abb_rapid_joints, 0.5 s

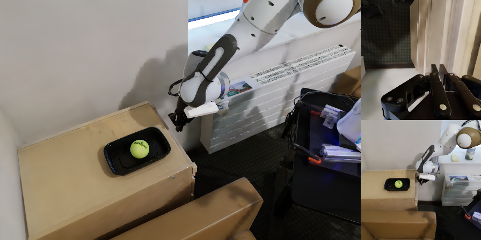R joints 15 52 -3 -105 45 164 9, 637 119 -36, 16 19 -97, 62 74 25, 11. Camera 376 780 762, 25 -64 -72, -93 -36 0
MoveAbsJ [14.6,52.0,-2.8,-104.6,44.5,164.1,9.1], vmax, fine, tool0;
g_MoveTo 11.3;

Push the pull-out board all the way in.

MoveAbsJ [11.8,32.4,-4.0,-123.9,44.7,162.8,4.8], vmax, fine, tool0;
g_MoveTo 82.4;
